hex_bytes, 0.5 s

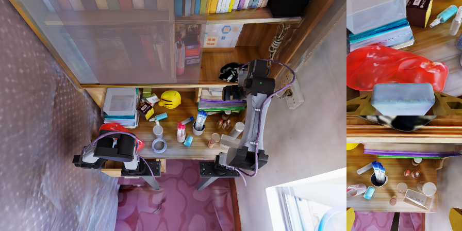R 282 688 462, 0 89 45, 100 0 0, 93. L -342 942 326, 14 64 75, 96 11 -27, 51. Camera 1166, -1 89 46, 100 1 0

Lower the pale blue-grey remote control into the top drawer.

80080080080080080000069B7A57C08B07E864F848
